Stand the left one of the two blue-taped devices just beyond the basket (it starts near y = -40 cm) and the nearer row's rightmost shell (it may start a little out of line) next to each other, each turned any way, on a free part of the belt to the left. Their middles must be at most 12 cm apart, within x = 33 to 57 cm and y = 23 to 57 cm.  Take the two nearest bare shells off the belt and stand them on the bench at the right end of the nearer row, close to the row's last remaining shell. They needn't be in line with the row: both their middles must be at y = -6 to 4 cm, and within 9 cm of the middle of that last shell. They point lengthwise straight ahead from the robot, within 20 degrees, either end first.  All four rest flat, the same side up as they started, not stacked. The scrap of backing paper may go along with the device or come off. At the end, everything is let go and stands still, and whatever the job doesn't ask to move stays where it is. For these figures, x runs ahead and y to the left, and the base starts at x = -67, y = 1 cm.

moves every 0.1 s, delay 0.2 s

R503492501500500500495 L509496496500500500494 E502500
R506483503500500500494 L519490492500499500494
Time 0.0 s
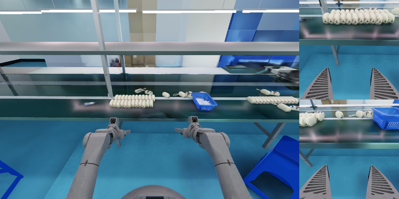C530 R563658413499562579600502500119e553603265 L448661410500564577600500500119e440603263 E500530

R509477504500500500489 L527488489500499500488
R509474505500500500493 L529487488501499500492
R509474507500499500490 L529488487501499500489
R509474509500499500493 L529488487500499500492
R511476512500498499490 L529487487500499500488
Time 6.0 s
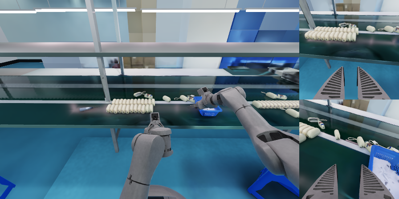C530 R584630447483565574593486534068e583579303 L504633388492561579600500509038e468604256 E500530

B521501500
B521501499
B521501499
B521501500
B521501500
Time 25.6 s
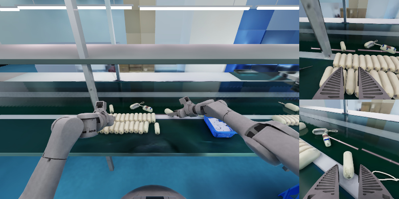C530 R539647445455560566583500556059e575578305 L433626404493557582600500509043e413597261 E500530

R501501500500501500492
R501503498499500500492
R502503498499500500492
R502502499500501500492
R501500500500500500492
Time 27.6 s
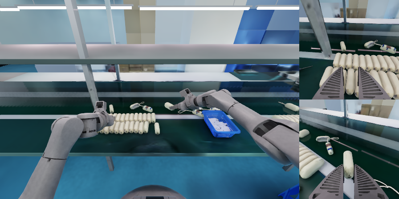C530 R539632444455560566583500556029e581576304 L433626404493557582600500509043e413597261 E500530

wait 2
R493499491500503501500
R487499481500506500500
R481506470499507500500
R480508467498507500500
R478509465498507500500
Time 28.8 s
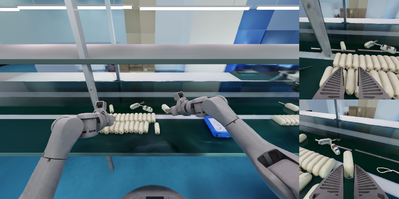C530 R528628427471559575593499536029e576592288 L433626404493557582600500509043e413597261 E500530

R475505467499507501500
R475504467499507501500
R475503468499507502500
R477503469499508501500
R478503469499508501500
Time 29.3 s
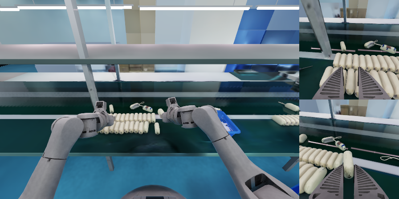C530 R517628411483559579598499521029e560601275 L433626404493557582600500509043e413597261 E500530

R475502468499507501500e470505474
R478502469499507501500e469503472
R476501470499508501500
R477502470500508501500
R477501471500508502500
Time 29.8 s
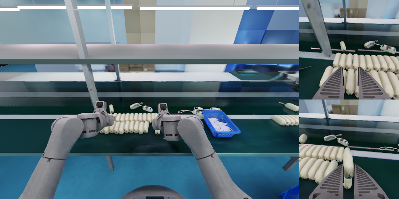C530 R509628398494560580600499508029e545603263 L433626404493557582600500509043e413597261 E500530

R484512478500507501500e470494468
R485523485500506501500e475494470
R488529492498503502500
R495525500
R501519504
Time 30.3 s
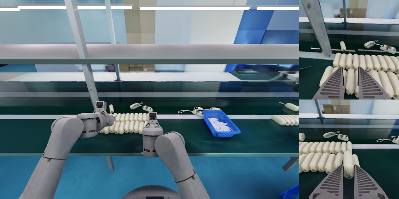C530 R500633387503560580600500496029e532602250 L433626404493557582600500509043e413597261 E500530

R503514503e495498494
R502511503e493497493
R499511501
R501509502
R502507502
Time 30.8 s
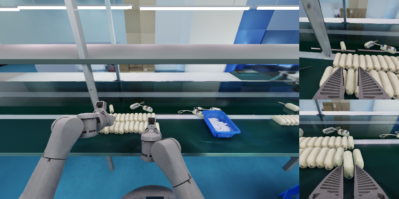C530 R499642389503561580600501496029e531601248 L433626404493557582600500509043e413597261 E500530

R503506502
R502505502
R502505502
R502504503
R502503503
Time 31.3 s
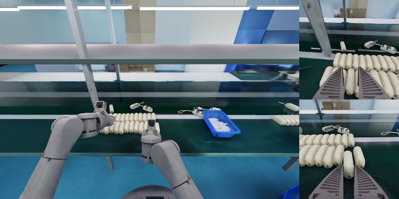C530 R499645389503561579600501496029e531601248 L433626404493557582600500509043e413597261 E500530

R503501502501500499514e497499497
R503499502501500499513e496499497
R500501499500501500508
hold
R502502500
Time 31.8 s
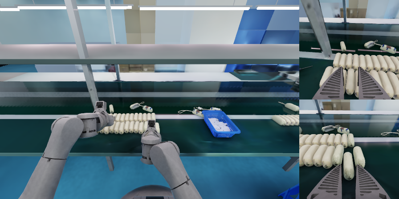C530 R499645390503560580600500496040e531601247 L433626404493557582600500509043e413597261 E500530

hold
hold
hold
hold
hold
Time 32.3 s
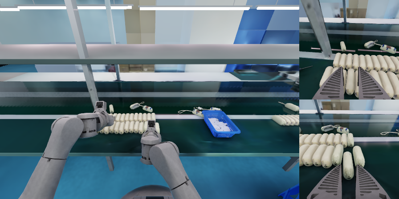C530 R500646390504560580600500495040e530601247 L433626404493557582600500509043e413597261 E500530

R500488497
R500476493
R499469490
R497467489
R502469486
R509472484499498501500
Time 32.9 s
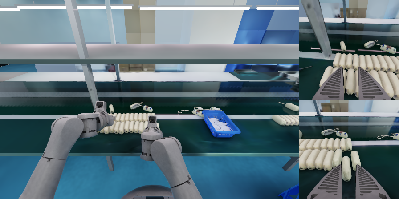C530 R501634387505560580600500494040e529600246 L433626404493557582600500509043e413597261 E500530

R519484483499497501500
R528493485
R531500485499497499500e514506489
R531502485498497500500
R534503484498498499505
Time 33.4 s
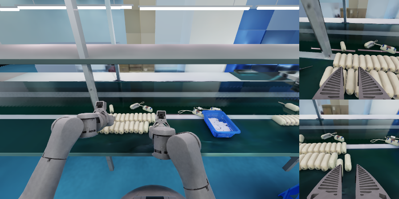C530 R512626380502560580600501497040e531601242 L433626404493557582600500509043e413597261 E500530

R530502484499497499505
R530502485499497500500
R531503485
R531502485499497499500
R532502485498497498500e544508499
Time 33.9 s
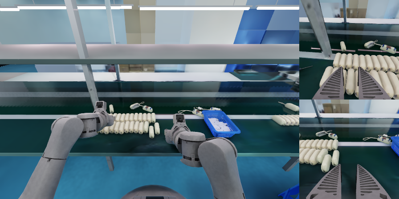C530 R528626374500561579600501499044e540604238 L433626404493557582600500509043e413597261 E500530

R535502486499498498505
R534502486499498498505
R530502485499497500500
R530502485499497499500
R529502484499497499500
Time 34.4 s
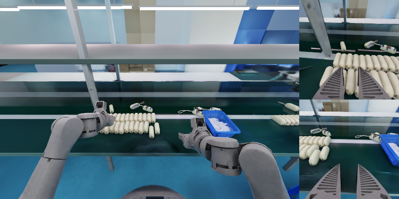C530 R548627367498562578600501503048e561606235 L433626404493557582600500509043e413597261 E500530

R528502485499497500500
R529502485499497500505e547488482
R529502485498497500505e551483479
R532504485498498499500
R530504485498498499500
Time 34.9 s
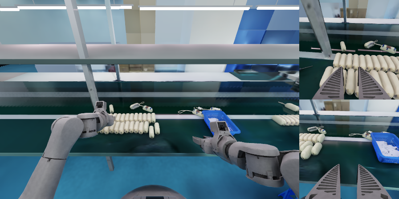C530 R565627361495563577600500506051e579602226 L433626404493557582600500509043e413597261 E500530

R529505484498497500500e538473472
R530505485499497500500e538469470
R530506483498497500505
R531506483498498500505
R531506484498499500500
